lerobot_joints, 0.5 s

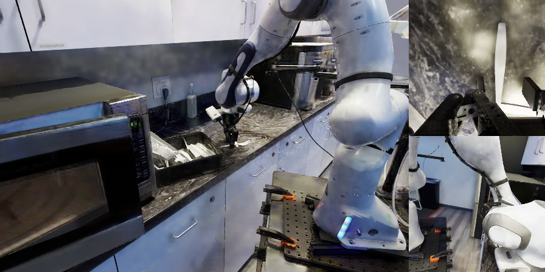R joints -37 21 -6 -129 -1 151 107, 399 -366 10, -1 -1 -100, 50 -86 1, 49. Camera 232 618 497, 26 -87 -41, -96 -28 -1
{"j1.pos": -36.9, "j2.pos": 21.4, "j3.pos": -5.5, "j4.pos": -129.4, "j5.pos": -0.5, "j6.pos": 150.9, "j7.pos": 107.2, "grip.pos": 56}

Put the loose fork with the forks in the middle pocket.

{"j1.pos": -37.6, "j2.pos": 20.9, "j3.pos": -4.9, "j4.pos": -129.8, "j5.pos": 0.6, "j6.pos": 150.5, "j7.pos": 105.4, "grip.pos": 10}
